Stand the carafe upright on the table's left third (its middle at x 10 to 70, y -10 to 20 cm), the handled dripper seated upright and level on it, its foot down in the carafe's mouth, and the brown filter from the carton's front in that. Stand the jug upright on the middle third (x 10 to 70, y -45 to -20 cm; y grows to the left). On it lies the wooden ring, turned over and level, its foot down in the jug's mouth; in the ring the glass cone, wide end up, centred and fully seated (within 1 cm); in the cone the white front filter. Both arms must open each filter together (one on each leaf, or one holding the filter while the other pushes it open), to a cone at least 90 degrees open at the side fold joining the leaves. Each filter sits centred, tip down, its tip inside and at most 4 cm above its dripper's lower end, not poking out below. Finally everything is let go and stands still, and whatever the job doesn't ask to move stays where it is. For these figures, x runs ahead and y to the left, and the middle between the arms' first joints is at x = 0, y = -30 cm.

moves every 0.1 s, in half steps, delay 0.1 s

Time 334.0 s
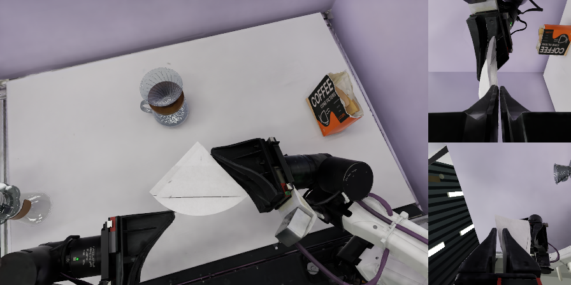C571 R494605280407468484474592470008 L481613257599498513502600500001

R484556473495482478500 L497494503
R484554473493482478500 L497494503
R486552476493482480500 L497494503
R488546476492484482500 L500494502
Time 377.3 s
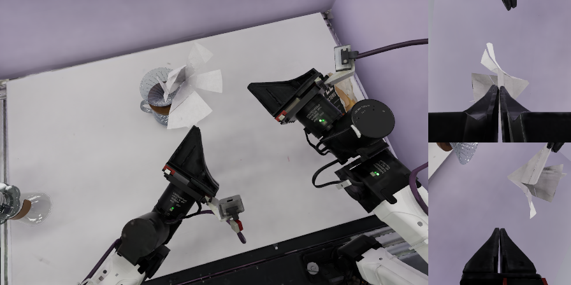C571 R512614320432500574461415464000 L491616297556470577503594534000

R453516496480424545500
R460510496484426546500
R454502494485430544500
R446490492487432542500
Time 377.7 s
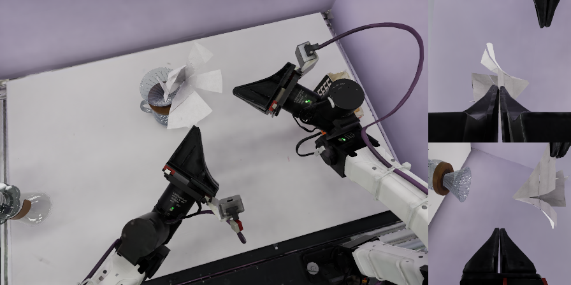C571 R506627325414499550488403477000 L491616297556470577503594534000

R433462489493440537500
R427440488498448532500
R420428475502454525500
R416432474501460519500
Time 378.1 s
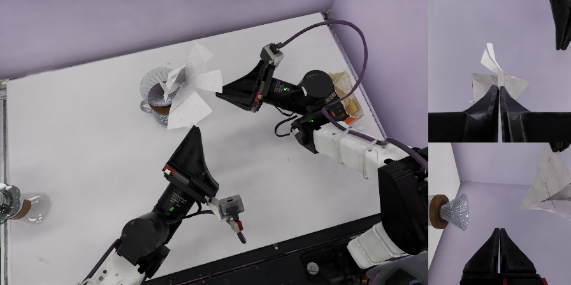C571 R495632327405491529507401492000 L491616297556470577503594534000

R424446481500468515500
R433460489497472512500
R448470493498480508500
R462472496500484506500
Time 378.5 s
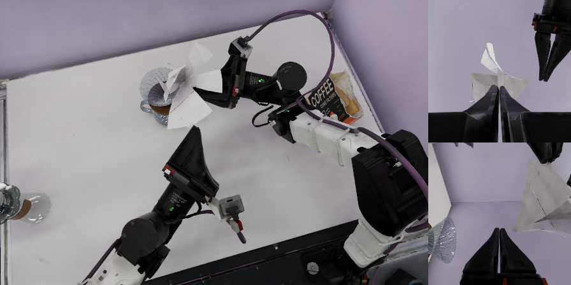C571 R482628324402486514514401499000 L491616297556470577503594534000

R481470495505490505500
R492470498507492506500
R498476500507494504500
R498478500507496504500
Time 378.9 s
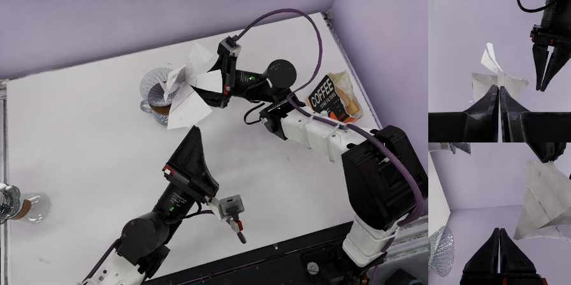C571 R479627324402485510515401502000 L491616297556470577503594534000

R498476500509496504500
R500476500509496504500
R500478500507498504500
R500488498506498501500
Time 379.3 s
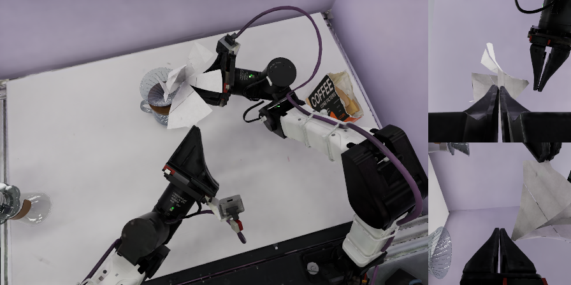C571 R479625324402484508516401501000 L491616297556470577503594534000

R500496498
hold
R502496500
hold
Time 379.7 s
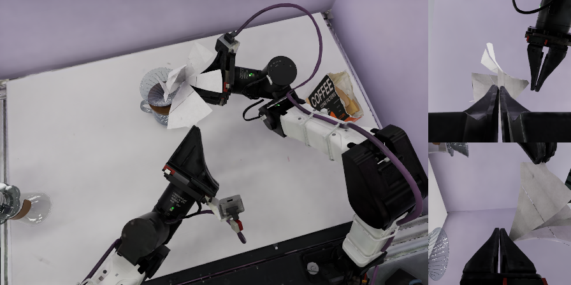C571 R478625323402484507516401500000 L491616297556470577503594534000

hold
R497488505
R491478510
R486470513
R484472513
R483480510495502497500
